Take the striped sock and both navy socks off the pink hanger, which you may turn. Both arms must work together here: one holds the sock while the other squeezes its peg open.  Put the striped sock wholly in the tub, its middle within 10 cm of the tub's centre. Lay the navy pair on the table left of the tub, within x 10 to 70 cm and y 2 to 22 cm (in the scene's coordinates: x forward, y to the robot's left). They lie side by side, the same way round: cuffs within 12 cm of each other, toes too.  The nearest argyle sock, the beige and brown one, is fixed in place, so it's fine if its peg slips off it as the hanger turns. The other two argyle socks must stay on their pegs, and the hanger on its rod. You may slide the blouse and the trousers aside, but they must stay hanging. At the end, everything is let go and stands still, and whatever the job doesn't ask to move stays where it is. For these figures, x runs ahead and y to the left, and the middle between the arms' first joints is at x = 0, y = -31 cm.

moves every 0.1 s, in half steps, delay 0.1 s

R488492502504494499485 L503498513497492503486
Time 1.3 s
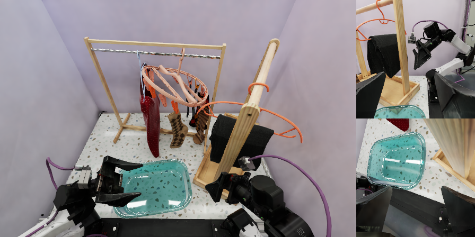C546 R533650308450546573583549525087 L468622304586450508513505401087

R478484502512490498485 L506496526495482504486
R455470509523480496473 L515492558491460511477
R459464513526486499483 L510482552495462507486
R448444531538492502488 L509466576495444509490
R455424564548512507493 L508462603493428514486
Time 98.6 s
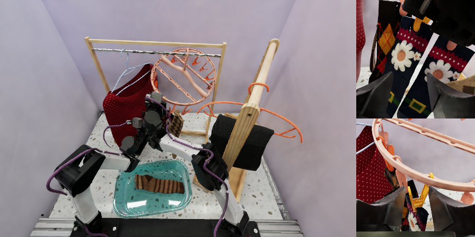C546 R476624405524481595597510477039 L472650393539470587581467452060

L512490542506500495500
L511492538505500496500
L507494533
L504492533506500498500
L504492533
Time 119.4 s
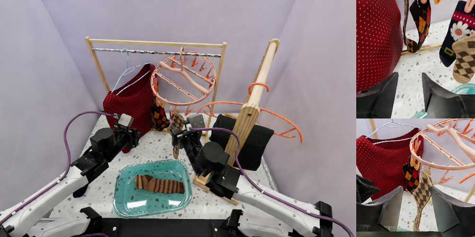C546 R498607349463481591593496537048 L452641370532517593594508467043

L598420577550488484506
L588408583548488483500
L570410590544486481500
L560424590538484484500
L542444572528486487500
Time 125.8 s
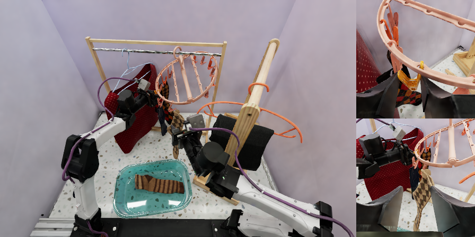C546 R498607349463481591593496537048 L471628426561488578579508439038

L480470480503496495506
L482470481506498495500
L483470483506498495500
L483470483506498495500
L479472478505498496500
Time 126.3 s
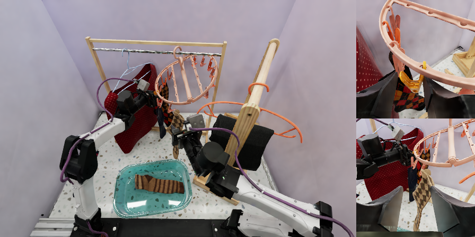C546 R498607349463481591593496537048 L470628425561487578579507440045

L477478475505498496500
L469490463
L463502453
L460518437499500496500
L459530430496500495500
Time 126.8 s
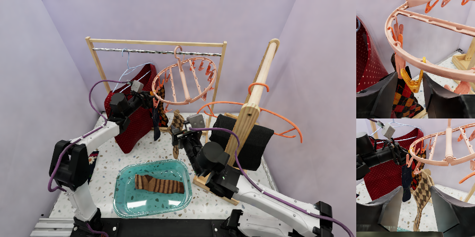C546 R498607349463481591593496537048 L464624418559484579581507442045

L472528445496502495500
L484532443495504491500
L487540441493504488500
L486556431488504486500
L488556427489504483500
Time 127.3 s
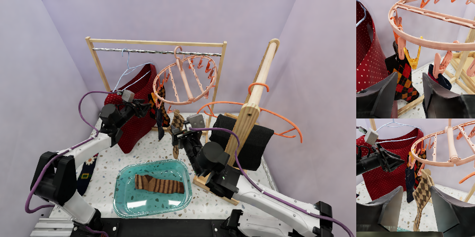C546 R498607349463481591593496537048 L458628405557482580582501442045

L491548427490502482500
L493548430490502479500
L503550438489502481500
L510548450490502482500
L513544463490502485500
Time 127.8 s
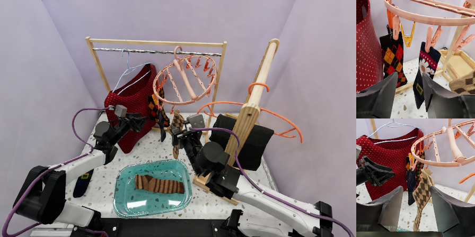C546 R498607349463481591593496537048 L455636388556480581580488441045

L516542469490502488500
L514538476491502489500
L511532483491502492500
L510530487492502494500
L511532491492500496500
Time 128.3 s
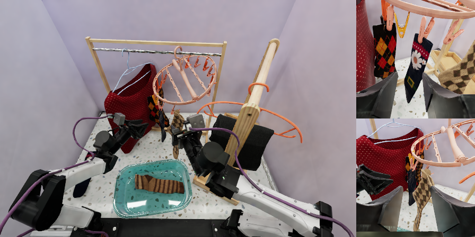C546 R498607349463481591593496537048 L456639383556478580578482441045

L511534488492500496500
L514536488490502498500
L514536488490502498500
L510532494492500499500
L509530498492500499500
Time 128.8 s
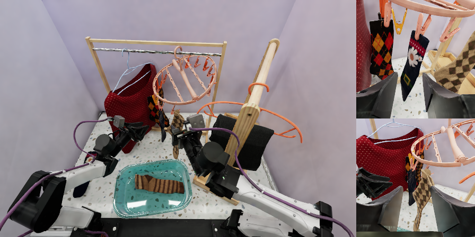C546 R498607349463481591593496537048 L457641380555477580577478440045

L508528501493500501500
L507528502493500501500
L507530502491500502500
L507532502491500502500
L507530505493500504500
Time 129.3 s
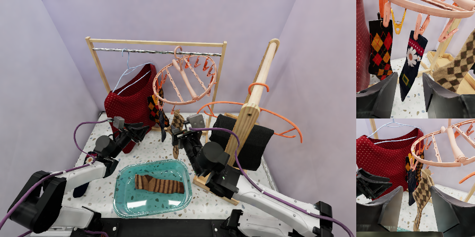C546 R498607349463481591593496537048 L457641380555476580577477440045

L505526503493500504500
L502522506494500502500
L502520506
L501516504
L500510503
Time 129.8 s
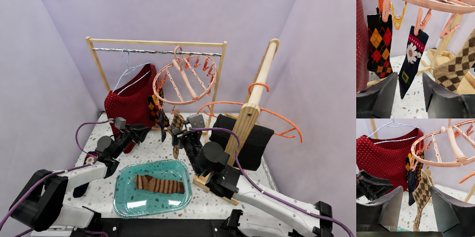C546 R498607349463481591593496537048 L458644380555479581577476441045

hold
hold
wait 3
L509502505502502499508
L519508510500504497508
L542520522499510490510
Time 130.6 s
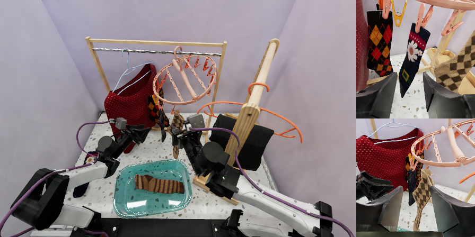C546 R498607349463481591593496537048 L458646380555480581577476441049

L563526531500516484505
L553504526504514483500
L553478532513514481500
L552450534520512478500
L554436546525510477500
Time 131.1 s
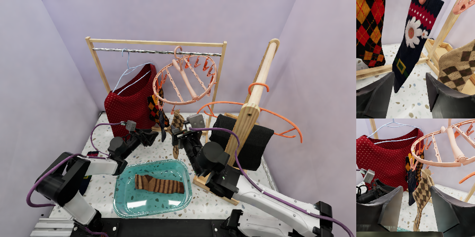C546 R498607349463481591593496537048 L467657386560483578572468438056

L554448549522508479500
R488506507498502501500 L544448546520504483500
R473512515497504503500 L537442547523502484500
R452522530494508505500 L528446537520502486500
R437526540494512508500 L520452527515500487500
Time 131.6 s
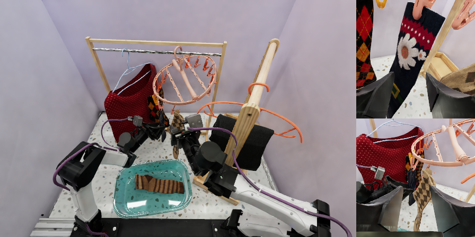C546 R495610351464483592593495536048 L476655394561473575568468433056

R431520539493514514500 L513462518512500490500
R435516544497518518500 L510462512511500491462
R442510546498520523500 L509464511509500492462
R449508551499524524500 L508468509508500494472
R453512555501526526500 L508466509509502495479
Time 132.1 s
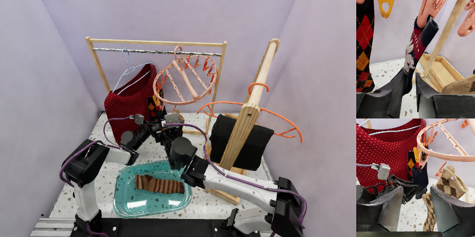C546 R482618360471487595596497529048 L477654396560471574567468433020

R458514562502530527500 L508466509509502495481
R467512557502528527500 L508468509508502494489
R481512565503532531500 L508474506506502495493
R497506571505534535500 L507482502505502496493
R506500566505534535500 L504492499503500497493
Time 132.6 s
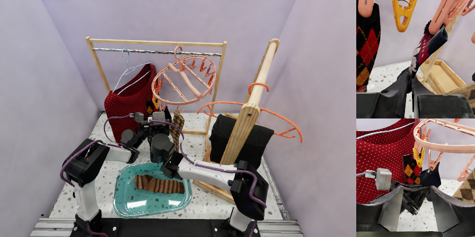C546 R472625373490485598599508512048 L477650398560468573566469432008

R512502561504532533500 L502496499
R513500547504526530500 L502498499
R512498539505522527500
R510498534504518523500
R510504531503516519500
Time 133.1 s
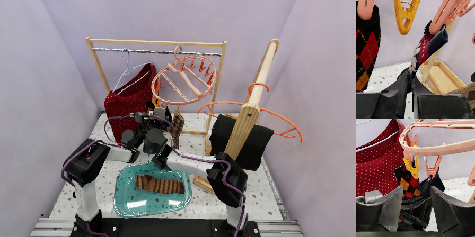C546 R472626384508482598597523496048 L478650397560467573566469432008

R506504523502514514500
R507506520500512513500
R504506517501510510500
R504508520501510510500
R504508520501510510500
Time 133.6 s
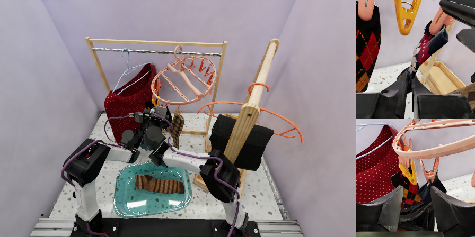C546 R473626387515481597595529491048 L478650397559466573566469432008

R503508516499508508500
R503508510498506504500
R502504506
R501504504
R500504503
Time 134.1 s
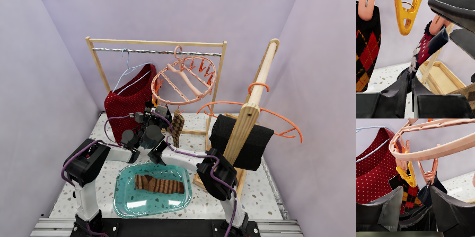C546 R473626389519481596594532488048 L478650397559466573566469432008

R500506503
R498508504
R500506503
R500504503
hold
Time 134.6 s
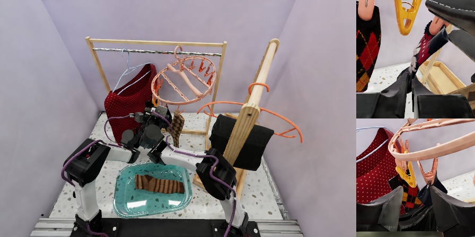C546 R473627390520482596594533487048 L478650397559466573566469432008

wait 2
R506500500499504498500
R510496502499508496500
R522492505498516491500
R533488509497524487500
R538486515496524485500
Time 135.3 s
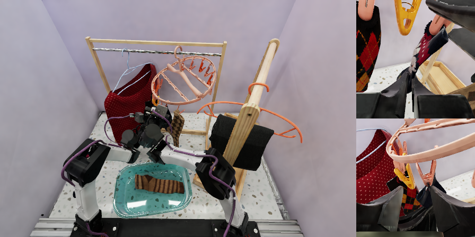C546 R475626391525482595593532482048 L478650397559466573566469432008

R538486520497522487500
R528488515497516490500
R521490516498510491500
R513496515498504494500
R510498518498502494500
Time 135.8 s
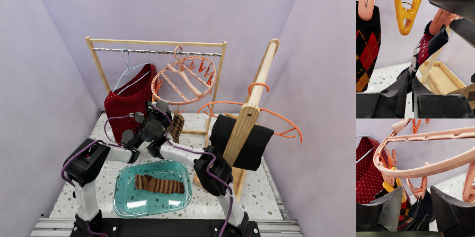C546 R480624395533482593592529473048 L478650397559466573566469432008

R506498516498500494500
R503500516498498494500
R497502515499498496500
R496502511499496496479
R494500508500496494479
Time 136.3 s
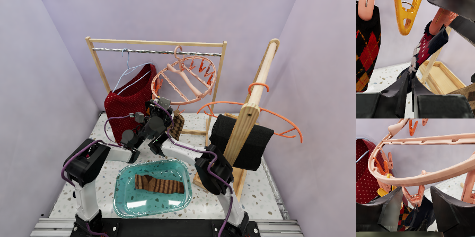C546 R482623397535483592591528470045 L478650397559466573566469432008

R495504504500494494475
R498502501500496494488
R498502501500496494491
R500504500500496494500
R500504500499496493500
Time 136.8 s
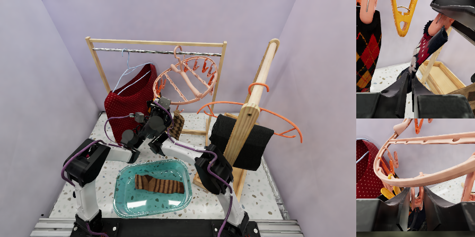C546 R483623397535483592591528470021 L478650397559466573566469432008

R500504500499496493500
R500504500499496493507
R500504500500496494500
R500504500500496494500
R499502498500496494500
R499500496
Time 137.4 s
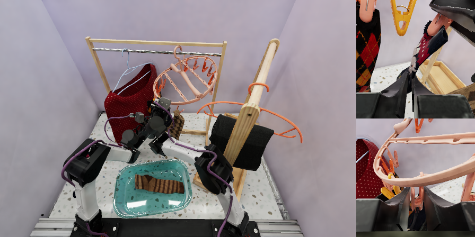C546 R483624398534482592592528472021 L478650397559467573566468432008

R500498494 L499494498
R500496494 L499492498
R500496494 L499492498
R502496496 L499494498
R502496496 L499494498
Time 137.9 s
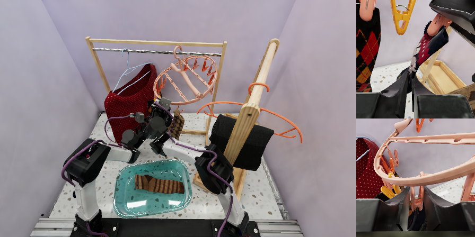C546 R483624398533481593592526473021 L478651398559468574566468432008

R502496496 L499494498
R502496496 L499494498
R502496496 L499494498
R502498496 L499494498
L502496499
L502496499
hold
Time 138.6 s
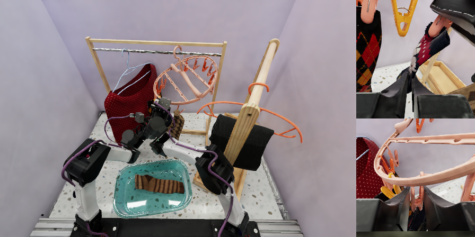C546 R483624398533481593593525472021 L478650397559467573566469432008

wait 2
L500502500
L498506501498500501493
L497516500
L497526500495500504493
L495534497495500504493
L491540492495500507493
L477538482494498508493
L465536474492496512493
R498498501498500501514 L453522469493492514493
R498498501498500501508 L442492465499490514493
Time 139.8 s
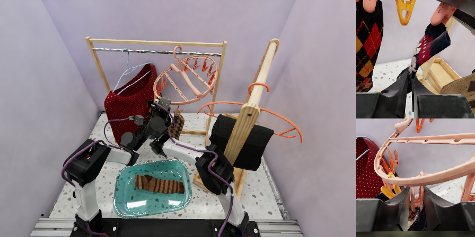C546 R483624398533482593593525472022 L476654395560470574567468433008

R496496501500500503516 L435454469504486515493
R494492502503500503507 L433440473506484516493
R490488503504500505511 L431436480504480520493
R487488506504500505506 L432424478508480519493
R485488504505498506500 L429436471504476520493
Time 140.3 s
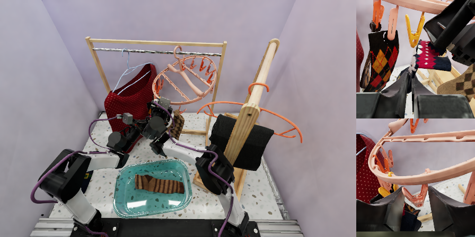C546 R483625398534483593593523471041 L464639389554466577574477437008

R484490506505498506500 L423464471495470522493
R485496507 L416502459484462524493
R485498507 L409532451477454525493
R480498498503496503500 L405554446471450524493
R477500488503494503500 L404560448468446524493
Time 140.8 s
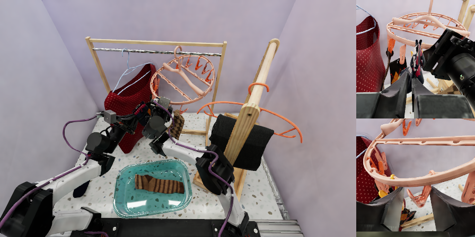C546 R483624397534483592593524471044 L451620378543461581585487448008

R469508463502488499500 L422570466467454523493
R466514440502484496500 L438578482467462520493
R469510419499474490505 L466588503467476517493
R474484407502466493505 L483596514467484517493
R486446402505452493505 L494586518470490514493
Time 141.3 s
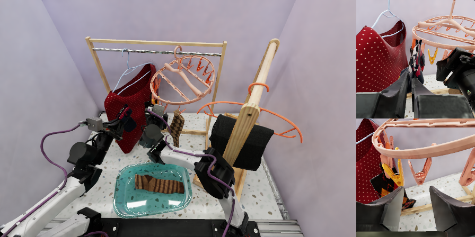C546 R477631386523485596597514479048 L437619369525467591595490470008

R490424404505440493500 L499572514476494512493
R502426402504432489500 L499562511481496511493
R506438398503430485500 L501558510482498510493
R526458397502434480496 L502552509485498507493
R539468397502440477500 L502538506488498505493
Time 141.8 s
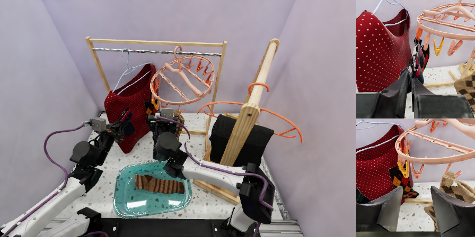C546 R482615367494482598599509507049 L437624370525473593596491472008

R556474408503450479495 L501520504494500502493
R565474419506458482500 L501504502
R548486442506466485500 L500496500
R529500463503474485500 L500494500
R500518487500482484500 L500494500
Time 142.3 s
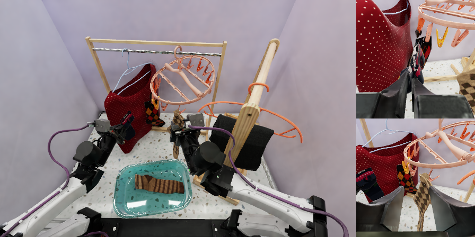C546 R500603349469477592595503532044 L437629370525478594596492473008

R480532501497486484500 L500494500
R474534506497490487500 L502494499
R478526508498492491500 L502494499
R481516508499494496500 L502494499
R482514507 L502492499
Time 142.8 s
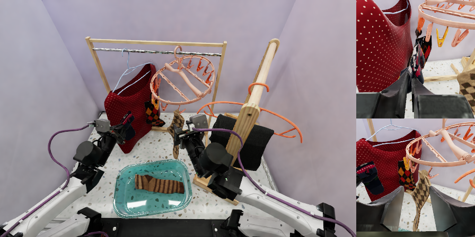C546 R500606348464480591593497536044 L437629370525478594596492473007

R485512507 L502492499
R487512506 L502494499
R493502504
R498496501
R502490499
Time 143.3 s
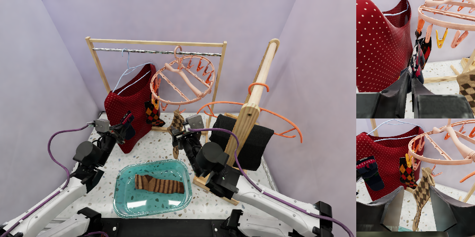C546 R498608349462482591592495538044 L437628370525477594596492473007

R503490500
R503492500
R503492500
R502494499
R502496499
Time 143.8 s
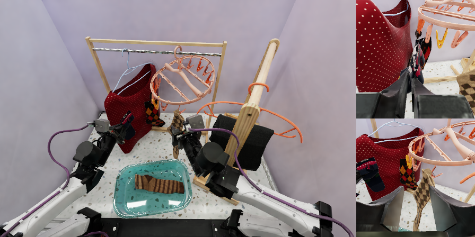C546 R498608349462481591592495538044 L437628370525477594596492473007

hold
hold
R493502498497494500500 L501498489500506500493
R482508497496486498500 L502496480500514500493
R457518492493468495500 L506494454500532500493
R433530486491450492500 L505498431497548500493
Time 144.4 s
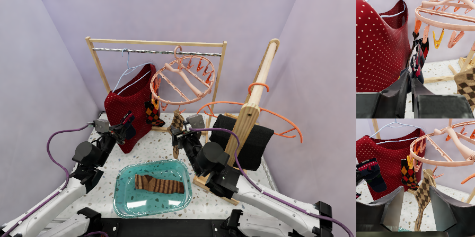C546 R497608349459481589591497541044 L438626368529475592594493468007

R410542479490436488500 L512506412493562501493
R394550474487424485500 L526514400491574502493
R386554467486418486495 L540526401487582503493
R385550463486416486495 L547536403483584504493
R396540460488414489495 L550532411483584501493
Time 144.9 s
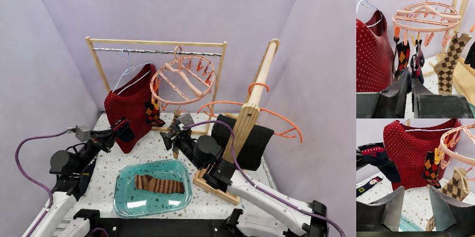C546 R484616348432490573573496568042 L436622355555471579581496442007

R407528458491414492500 L552522412487580500493
R427520459495416494500 L546516417490574501493
R441512461497416497500 L539512423491568502493
R449506461503416500500 L528506434493554501493
R455502462504416502500 L520502446496542501493
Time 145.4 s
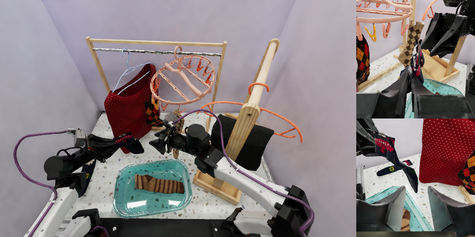C546 R471628346407502537537501593039 L444624342584475548548493413007

R458502462505418503500 L512502464494524500493
R462500461507420502500 L503502479495512497493
R472494463507434502500 L499502490493502495493
R480490467507448502500 L496504498491500495493
R491484471508466504500 L495506507488496495493
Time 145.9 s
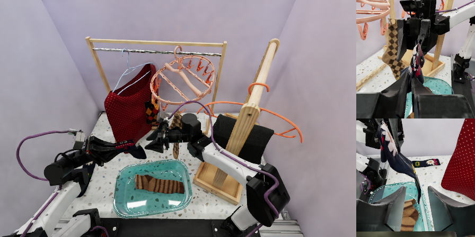C546 R465634344400503496496505600039 L446624335591476534534496406007

R498480478509478505500 L494506508488496495493
R501482489508488504500 L493506511488496495493
R499482496508492504500 L493506511489496493493
R499484498507496502500 L498502510491498495493
R498484501507496502500 L498502510493498495493
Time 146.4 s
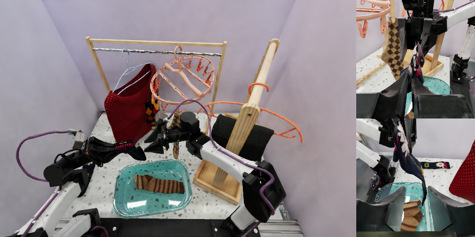C546 R464633340401502485485504599039 L446625335591476535534493406007

R498488501507498502500 L498498507
R498496501 L498496507
R500506503 L500494503
R500506503 L500496503
R500506500
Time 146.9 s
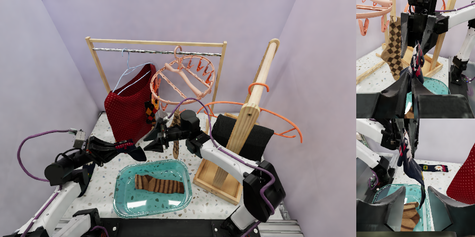C546 R464631341401501484484499599039 L446625336590476537535489407007

hold
hold
hold
hold
hold
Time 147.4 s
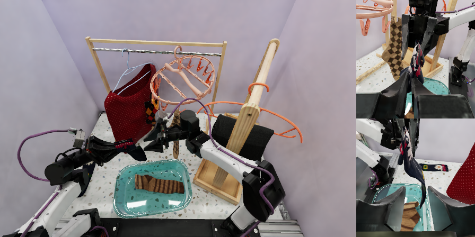C546 R464631341401501484484500599039 L446625337590475537535489407007

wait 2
R494500500
R487500497
R471500496
R455500496
R441498495
R439498496
R453490500
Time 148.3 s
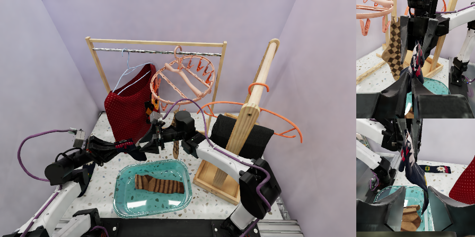C546 R458631339402502481481500598039 L446625337590475537535489407007

R467482504
R480476507
R487472506
R488476502
R490478498
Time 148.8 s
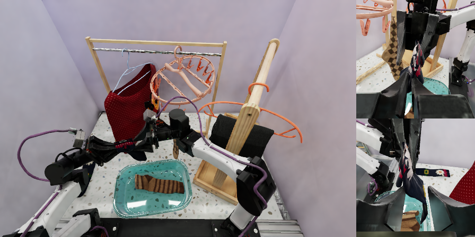C546 R454628339402501483483500598039 L446625337590475537535489407007

R492480491
R493478485
R493472482
R495462478
R498450478
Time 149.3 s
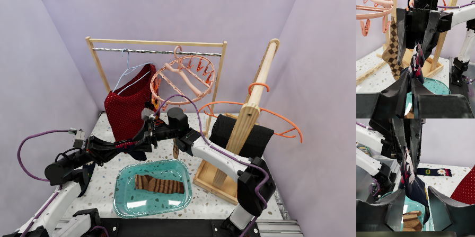C546 R453627338402503483483502598039 L446625337590475537535490407007

R502442480
R503436482504502505495
R504430483504502505495
R503430487505502506489
R501434489504502505493
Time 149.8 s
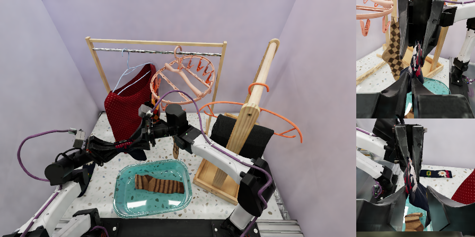C546 R452621337402503483483503598033 L446625337590475537535490407007

R499446490504502505483
R498458491503502503488
R499474493501502502486
R498482494500502500494
R498484494
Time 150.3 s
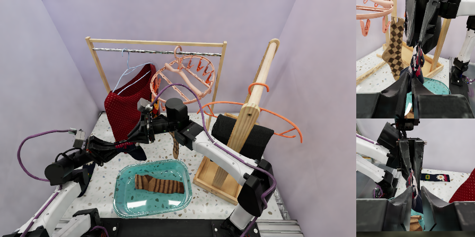C546 R453614336402503483483502598011 L446625337590475537536490407007

R497484497
R497486497
R497486497
R497486497
R497488497
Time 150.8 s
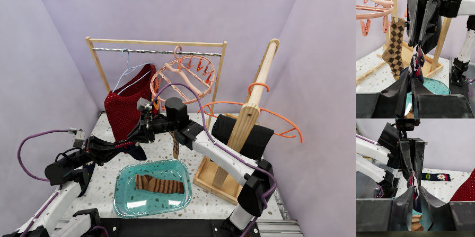C546 R453614336401503483483502599010 L446625337590475537536490407007

R497488497
R497490497
R497490497
R497490497
R499490498
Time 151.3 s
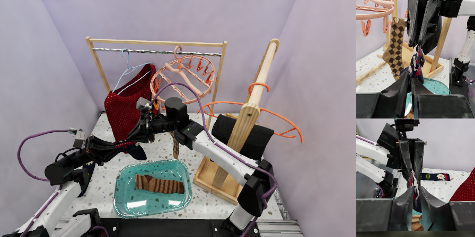C546 R452614336401503484484502599010 L445625337589475537536489407007

R499492496
R499492496
R499492496
R499494496
R500494497
R500494497
R500494497
R500496497
R500496497
hold
